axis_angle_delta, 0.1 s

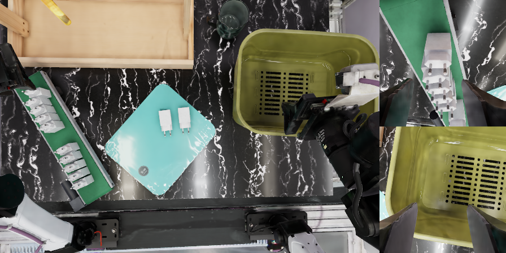R 363 -254 281, 78 6 -62, 8 -100 0, 57. L 433 420 152, 15 5 -99, 25 -97 -1, 56. Camera 313 0 741, 1 -4 -100, -2 -100 4

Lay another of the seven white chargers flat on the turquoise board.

right position: 0.0 0.0 0.0; gripper: 5.6
left position: 0.0 0.1 -3.1; rotation: -0.30 0.95 0.11 5.2; gripper: 5.6
